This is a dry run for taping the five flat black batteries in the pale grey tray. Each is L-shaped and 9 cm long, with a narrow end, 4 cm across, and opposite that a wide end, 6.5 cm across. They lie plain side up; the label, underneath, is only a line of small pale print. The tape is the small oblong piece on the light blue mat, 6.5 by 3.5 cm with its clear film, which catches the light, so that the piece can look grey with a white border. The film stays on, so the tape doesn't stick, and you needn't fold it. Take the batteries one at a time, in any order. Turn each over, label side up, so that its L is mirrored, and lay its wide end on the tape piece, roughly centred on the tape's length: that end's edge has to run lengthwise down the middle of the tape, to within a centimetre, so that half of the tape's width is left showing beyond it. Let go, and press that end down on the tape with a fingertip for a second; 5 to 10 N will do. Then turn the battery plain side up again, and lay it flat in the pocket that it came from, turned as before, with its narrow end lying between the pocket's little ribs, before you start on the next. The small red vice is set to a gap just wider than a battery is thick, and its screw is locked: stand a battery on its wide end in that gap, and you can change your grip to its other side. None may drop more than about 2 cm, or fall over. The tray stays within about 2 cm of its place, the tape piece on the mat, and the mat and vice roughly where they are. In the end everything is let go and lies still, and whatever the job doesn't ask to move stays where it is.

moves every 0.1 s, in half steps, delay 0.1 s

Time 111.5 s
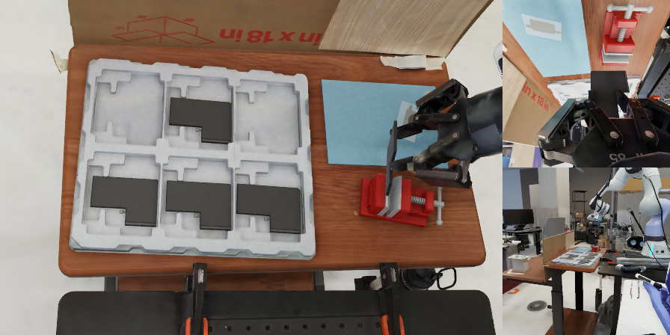C564 R578682342448585505490501400044e580547256

R436498528499498438490
R438500530499498438490
R440500534499498440490
R442506538501500442490
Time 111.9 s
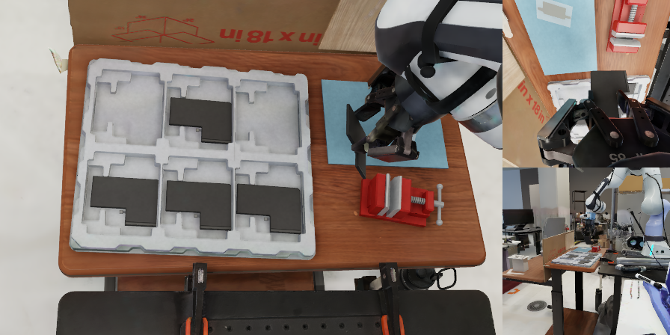C564 R566683347476597501494500400044e568544257

R443510542502500440490
R441520548503500441490
R439530556504498444490
R438546561503498446490
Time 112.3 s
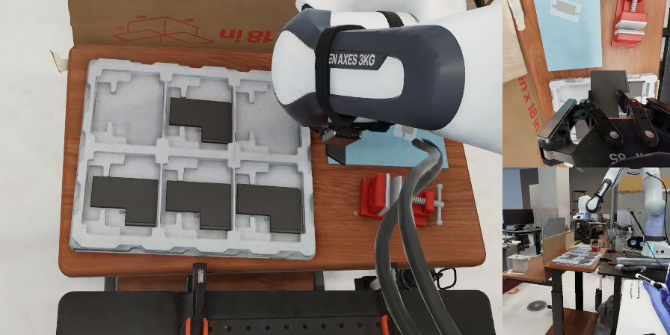C564 R556683351506600500496500400044e559544260

R443558562498498445490
R466550552498500460490
R472556552498500458490
R481556549499500456490
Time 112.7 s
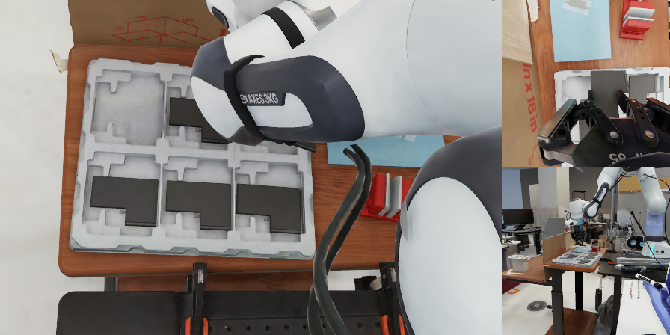C564 R546689356530596500497501400044e550550268

R490544541500500462490
R484546539500498459490
R490544535499498456490
R495536532502498463490
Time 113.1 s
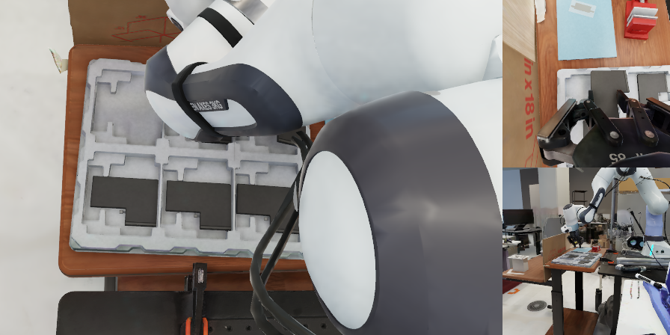C564 R543694359547588498498499400044e543557276

R497536529502496463490
R504534524502496463490
R508526522501498470490
R507526521501498480490
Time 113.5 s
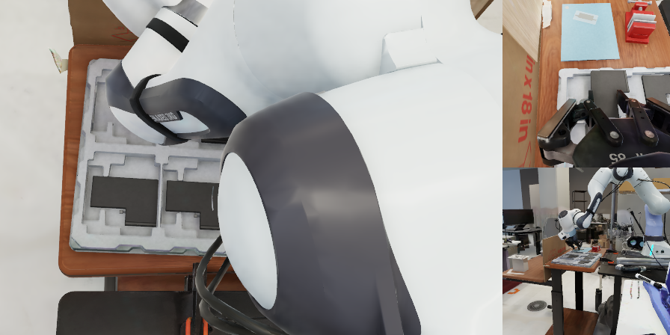C564 R542698361561579498499499400044e535564280

R507526521503498487490
R509520518502498491490
R510522516503498493490
R508522512502498494490
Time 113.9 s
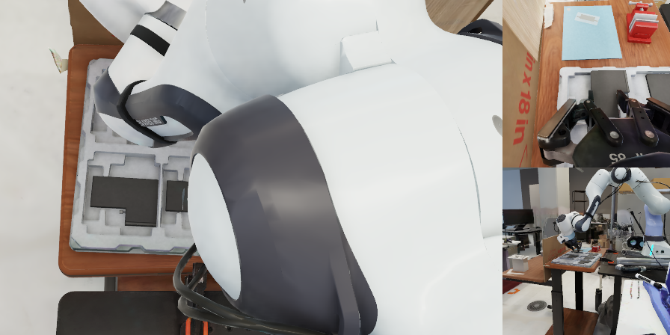C564 R542701362565576498499498400044e533568283

R506520512502498494490
R504518511502498494490
R504518511502498494490
R504514511504498495490
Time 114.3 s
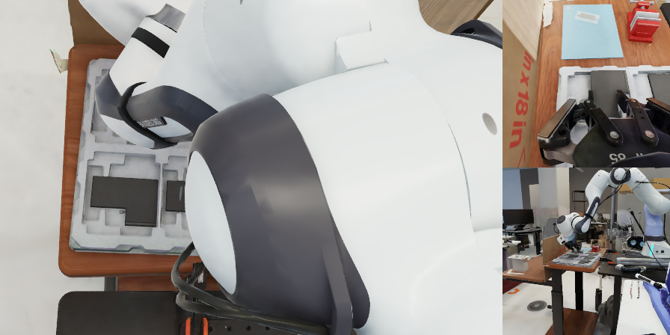C564 R542703362565576497498498400044e532570283

R504512511504498495490
R504510511504498495490
R502508510504496495490
R502508510504496495490
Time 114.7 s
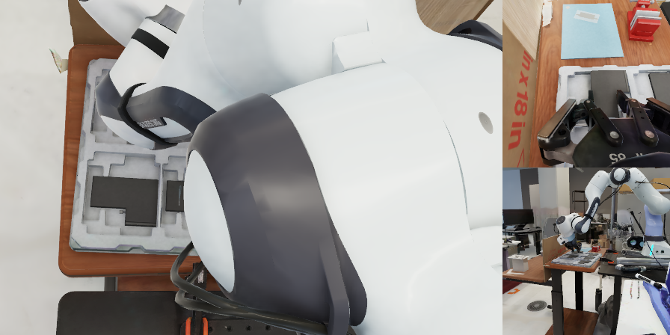C564 R542703362565576497498498400044e532570284

R502508510504496495490
R501510508
R501508506
R501506506
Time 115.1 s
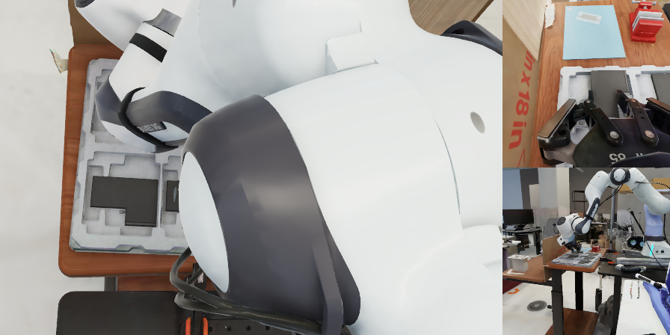C564 R542704363567574499499500400044e532571284

R499502504
hold
hold
hold
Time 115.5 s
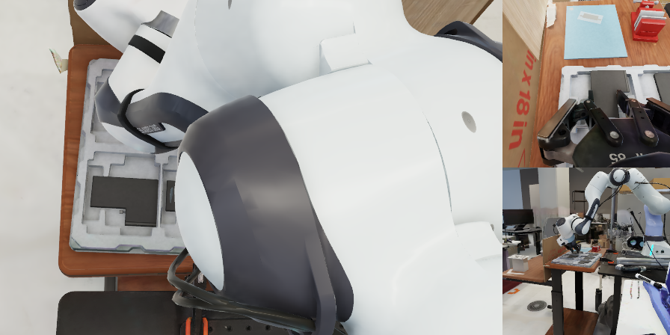C564 R542705363567574500499500400044e531571284

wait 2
R498502499
R497504500
R496508502
R496512502499498502490
R496516502
R499518502
R499516502
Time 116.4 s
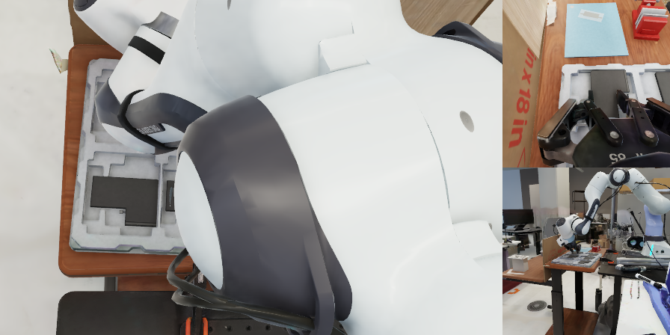C564 R542706363567574500500500400044e531572285

R502512501
R500508503
R502506504
R502504504
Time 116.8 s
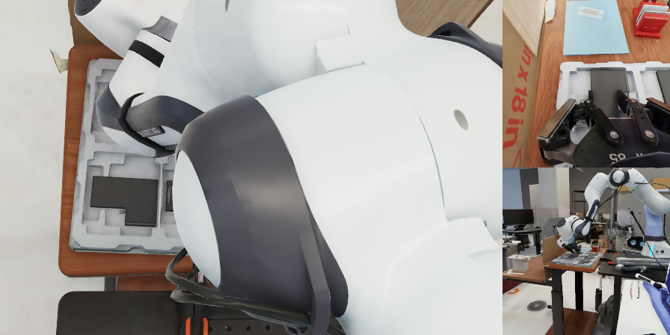C564 R542707363567574500500499400044e531573285

R500504503
R500502503
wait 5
R500500500499500502514
R500500500499500502514
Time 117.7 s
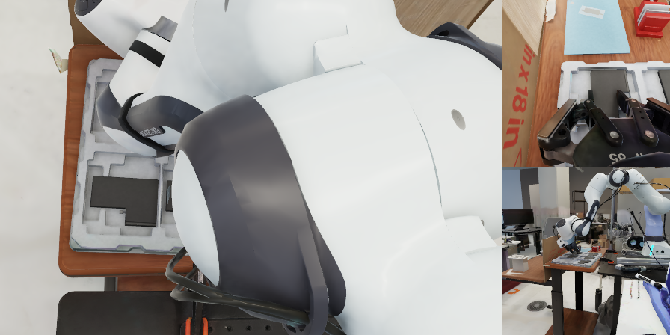C564 R542707363567574500500500400044e531573285

R500498500499500502514
R501496498499500502508
R501484498
R500470497
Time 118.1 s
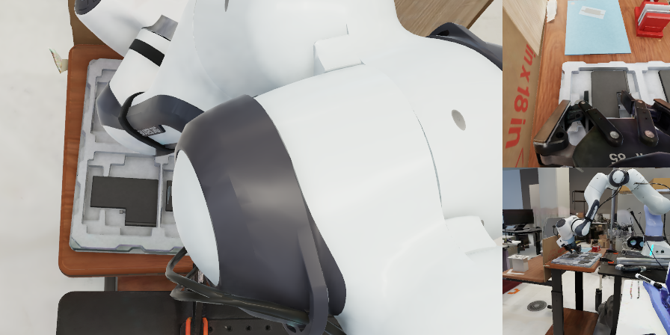C564 R542707364567574500500500400058e531573285

R498460496
R493452492
R478458490
R463468483496502499500
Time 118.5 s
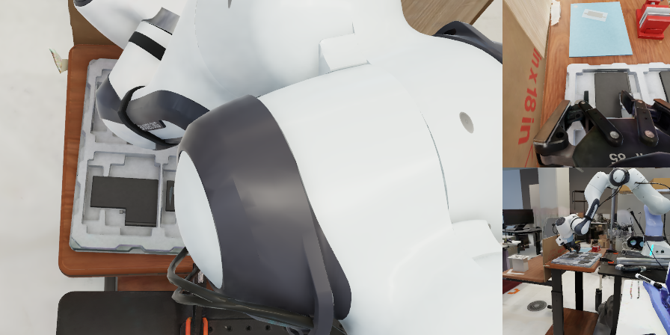C564 R541704366566575502501502400058e531572284

R433478477494502498500
R412484476491504498500
R422488476493506499500
R421494480493508499500
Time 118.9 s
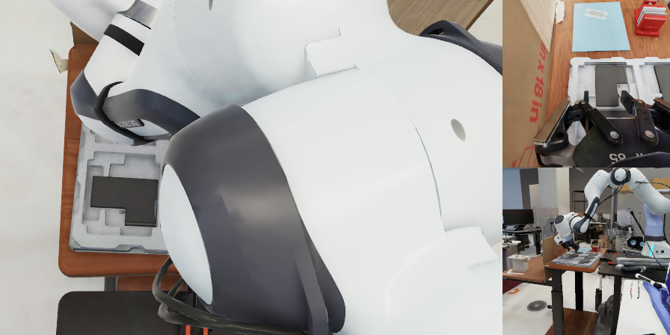C564 R531700366566575503502502400058e528571283

R427500482494508498500
R441504484494508498500
R448508484494508498500
R453508482494510501500
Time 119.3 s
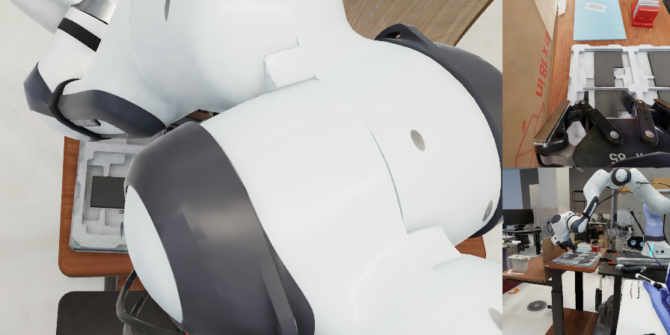C564 R523700365567574503503502400058e525573283

R465512482494510501500
R475516483494510501500
R485522483496510499500
R489526481496508499500
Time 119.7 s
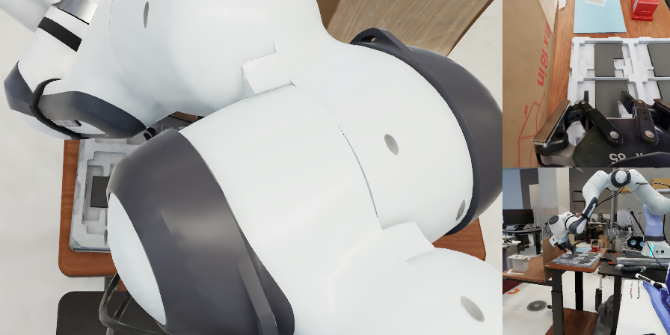C564 R519701366567575503502502400058e523576283

R492526481496508499500
R491518482496508499500
R490516484496508499500
R491516485497508500500
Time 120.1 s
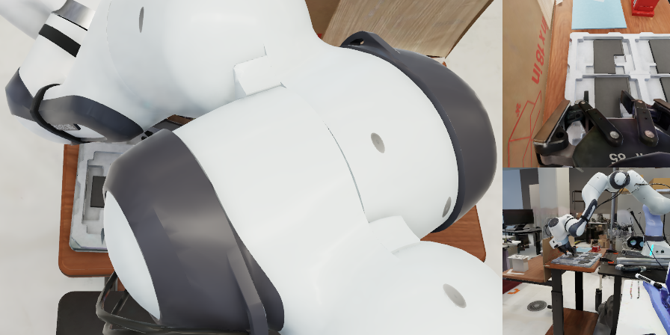C564 R519705365567574502502501400058e522578284

R490516484497508500500
R491514482497506500500
R491512485497506500500
R491510485497506500500
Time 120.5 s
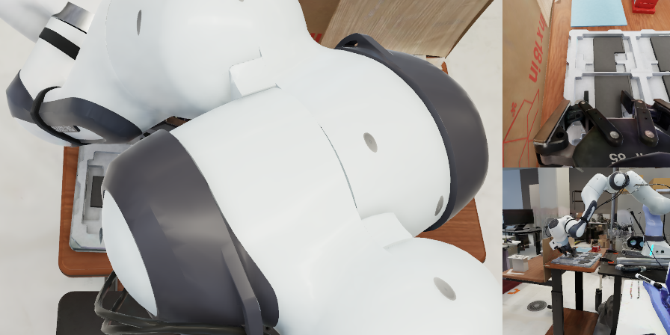C564 R519707365567574501501501400058e522579285

R490506487497506500500
R490504487497506500500
R490504487497506500500
R490502487497506500500
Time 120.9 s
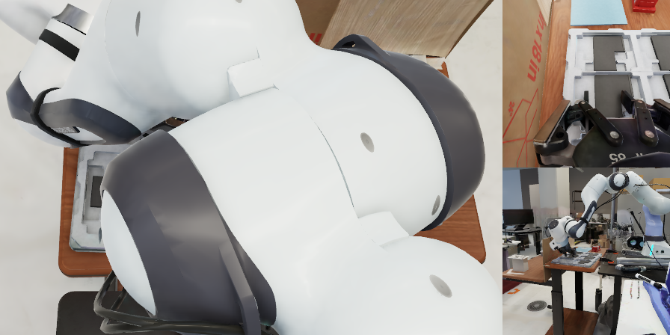C564 R519707365567574501501501400058e522580285

R493502487497506500500
R496500489
R498500493
R501498496
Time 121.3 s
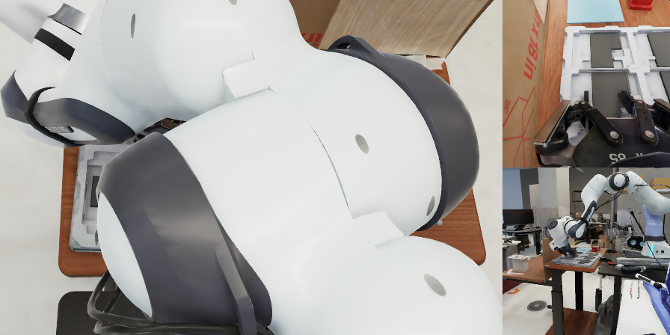C564 R518708364567574499499500400058e521580285

hold
hold
hold
hold
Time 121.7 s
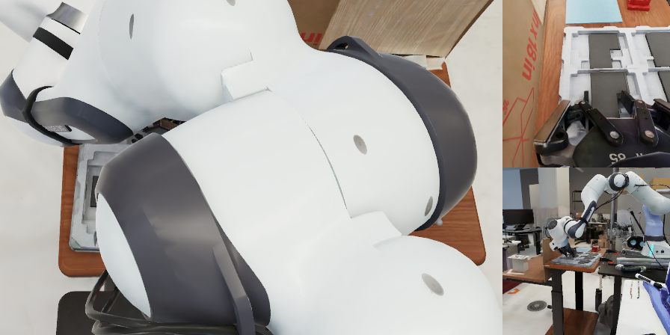C564 R518708363567574499498500400058e521581285

R500498500499500502460
R500498500499500502460
R500498500499500502460
R500498500499500502460
